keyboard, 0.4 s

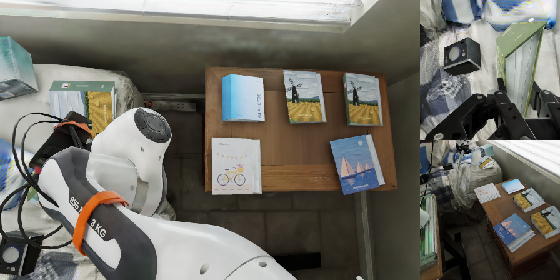R -272 689 0, -65 71 -28, 22 52 82, 29. Camera 876, 8 98 16, 100 -8 0

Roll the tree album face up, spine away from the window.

> x29
